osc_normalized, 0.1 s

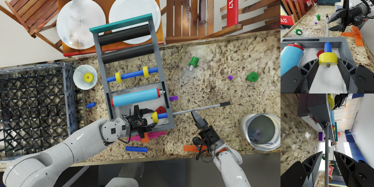R 389 -339 96, 81 56 -19, 20 4 98, 33. L 361 -153 96, 15 -71 -68, -98 -21 0, 52. Camera 476 -204 1101, 0 12 -99, 1 -99 -12

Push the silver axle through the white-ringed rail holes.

[-0.021, -0.031, 0.052, -0.053, 0.151, -0.027, 0.25, 0.000, 0.000, 0.000, 0.000, 0.000, 0.000, 0.75]
